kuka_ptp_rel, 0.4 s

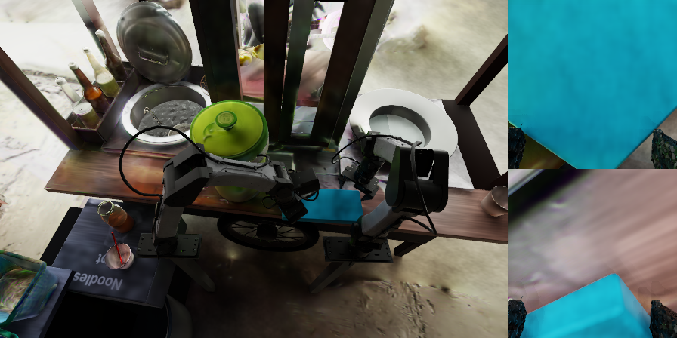R joints -8 86 45 -55 -5 28, 198 -323 24, -10 10 -99, -61 -79 -2, 80. L joints -75 114 82 -45 -5 -20, 124 -93 42, 14 -19 -97, -82 -58 0, 81. Camera -251 -3 855, 55 4 -83, 3 -100 -3

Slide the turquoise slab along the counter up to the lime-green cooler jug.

R: PTP_REL {A1 4.19, A2 2.08, A3 1.95, A4 0.60, A5 -0.53, A6 -0.42}
R: GRIP(80.0)
L: PTP_REL {A1 -0.76, A2 -0.85, A3 -1.21, A4 0.19, A5 -0.75, A6 -4.58}
L: GRIP(80.0)
